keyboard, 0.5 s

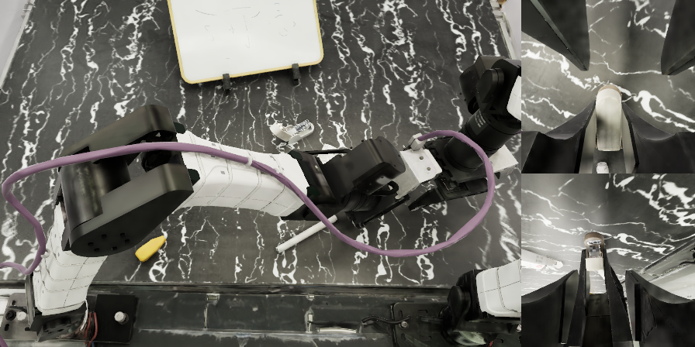R 257 635 308, -22 97 -10, 33 -2 -95, 49. L 203 676 303, 68 67 30, 37 4 -93, 22. Camera 707, 1 88 47, 100 -1 0

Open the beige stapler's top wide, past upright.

R> a1 s1 L> w1 x5
